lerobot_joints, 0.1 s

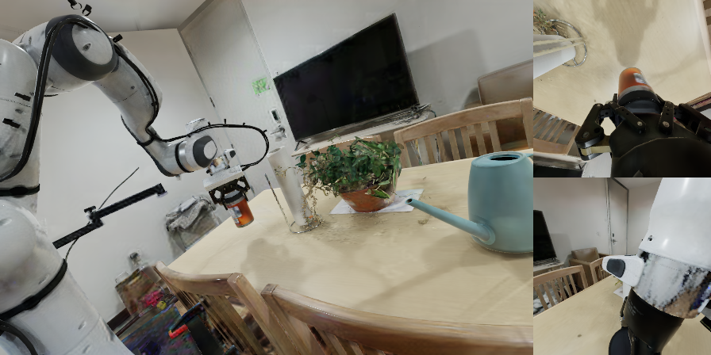R joints 13 28 22 -120 -5 159 -28, 510 389 154, 11 24 -97, -89 45 1, 76. Camera 163 -541 429, 47 85 -22, 76 -52 -39
{"j1.pos": 13.4, "j2.pos": 28.2, "j3.pos": 22.1, "j4.pos": -120.1, "j5.pos": -4.6, "j6.pos": 159.5, "j7.pos": -28.4, "grip.pos": 90}

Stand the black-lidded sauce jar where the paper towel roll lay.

{"j1.pos": 16.7, "j2.pos": 45.3, "j3.pos": 23.7, "j4.pos": -94.0, "j5.pos": -9.4, "j6.pos": 147.4, "j7.pos": -40.7, "grip.pos": 42}
